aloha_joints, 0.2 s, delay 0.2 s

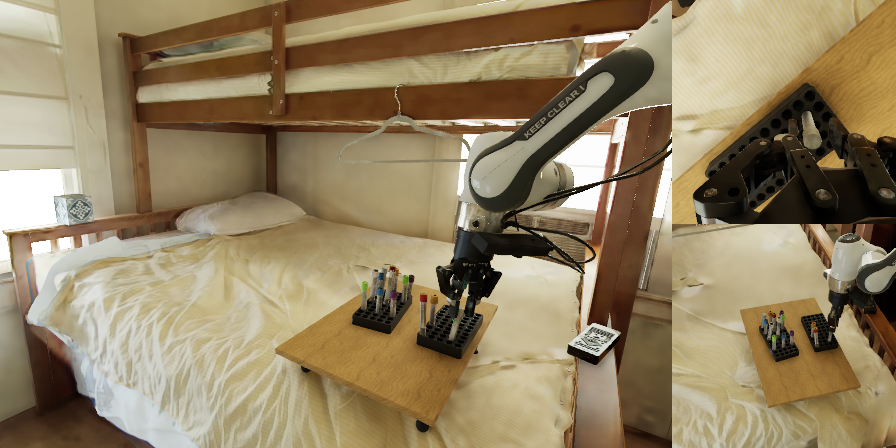R joints -24 -1 16 -139 7 141 15, 489 -55 298, 5 8 -100, 47 88 9, 34. Camera 194 599 617, 69 -69 -22, -70 -71 3
[-0.411, -0.025, 0.271, -2.431, 0.127, 2.458, 0.262, 0.39]

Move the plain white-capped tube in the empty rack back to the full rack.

[-0.410, -0.005, 0.274, -2.421, 0.114, 2.478, 0.271, 0.39]
